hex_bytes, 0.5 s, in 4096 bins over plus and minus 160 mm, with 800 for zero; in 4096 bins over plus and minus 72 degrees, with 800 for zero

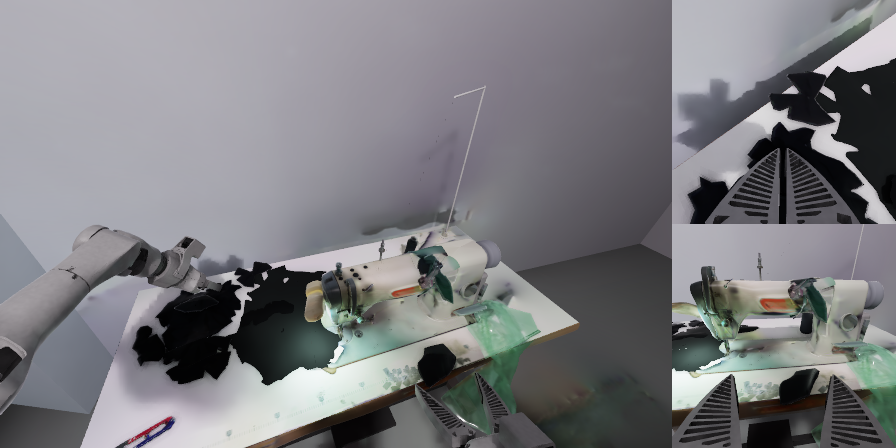R 224 562 278, -17 35 92, 98 0 18, 118. L -378 634 613, 21 84 51, 92 1 -39, 5. Base. Camera 667, 0 54 84, 100 0 0

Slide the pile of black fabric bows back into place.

8008008008008008000027D08037E5800800800F31800800800
